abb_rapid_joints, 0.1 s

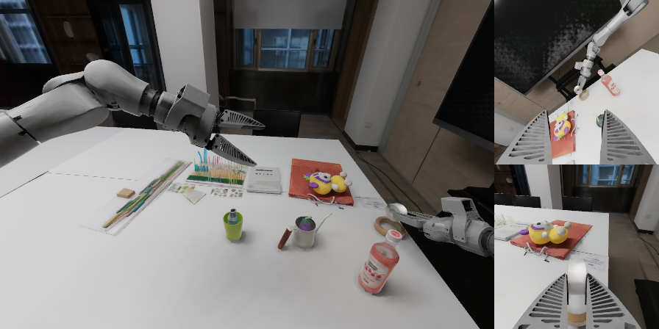R joints -76 -60 24 -89 52 -20 25, 584 -540 101, 87 16 -47, 18 -98 0, 32. L joints -14 67 51 -108 -40 -4 -62, 510 2 410, 11 -90 -43, -75 20 -63, 96. Base. Camera 43 25 618, 87 0 -50, 0 -100 1
T_ROB_R: MoveAbsJ [-76.2,-59.7,23.9,-88.6,51.6,-20.0,24.9], vmax, fine, tool0;
T_ROB_R: g_MoveTo 31.7;
T_ROB_L: MoveAbsJ [-14.3,66.7,50.5,-108.1,-39.9,-3.8,-61.8], vmax, fine, tool0;
T_ROB_L: g_MoveTo 96.3;
Set_base [0.0,0.0,0.0];

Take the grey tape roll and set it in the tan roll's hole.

T_ROB_R: MoveAbsJ [-75.8,-59.7,23.1,-88.1,51.7,-20.0,25.1], vmax, fine, tool0;
T_ROB_R: g_MoveTo 25.9;
T_ROB_L: g_MoveTo 97.8;
Set_base [-0.1,0.0,0.0];
